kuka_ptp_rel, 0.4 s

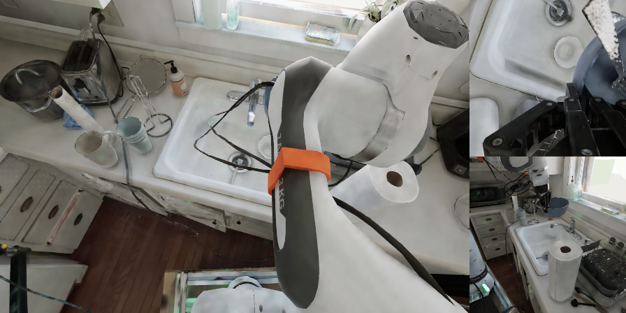R joints -6 -35 -16 -132 -1 113 62, 406 -155 349, 27 6 -96, 95 16 28, 4. Camera 103 36 809, 45 -3 -89, -4 -100 1

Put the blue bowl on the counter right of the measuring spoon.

PTP_REL {A1 -0.30, A2 0.14, A3 -0.44, A4 0.65, A5 -0.10, A6 -0.58, A7 -0.31}
GRIP(0.0)
